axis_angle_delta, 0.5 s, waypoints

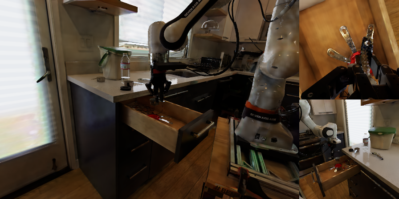R 423 124 5, -18 3 -98, 58 81 -8, 18. Camera 155 746 231, 44 -84 -32, -87 -48 7

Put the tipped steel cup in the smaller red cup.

position: 1.2 0.6 0.0; rotation: 0.92 -0.33 0.23 2.3; gripper: 0.0
